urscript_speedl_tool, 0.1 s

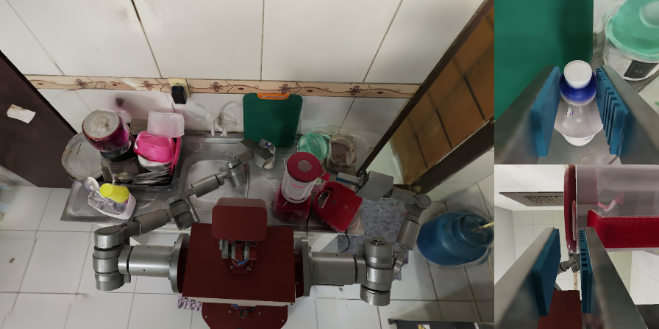R 349 1003 469, -94 1 33, 1 100 0, 13. L 92 1172 714, 53 58 63, 76 0 -64, 24. Camera 1508, -1 89 46, 100 1 0

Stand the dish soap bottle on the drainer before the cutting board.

speedl(in_tool([0.000, 0.000, 0.000, 0.00, 0.00, 0.00]), a=5) # right
rq_move(214) # right
speedl(in_tool([0.000, 0.000, 0.000, 0.00, 0.00, 0.00]), a=5) # left
rq_move(255) # left
